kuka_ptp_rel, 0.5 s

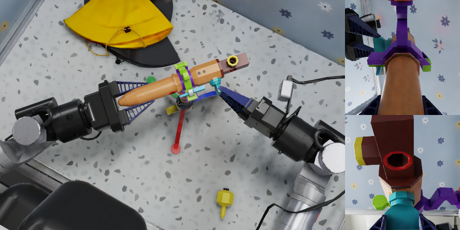R joints -44 -35 7 -57 -126 84 -89, 460 -83 314, 17 99 0, -1 0 -100, 33. L joints 12 30 -15 -127 112 17 -2, 373 65 306, 74 -67 6, 67 74 1, 40. Camera 191 -101 1317, 16 9 -98, 48 -87 0

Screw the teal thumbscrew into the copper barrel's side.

R: PTP_REL {A1 -0.55, A2 3.30, A3 -0.93, A4 7.83, A5 -4.16, A6 3.17, A7 2.82}
R: GRIP(0.0)
L: GRIP(0.0)
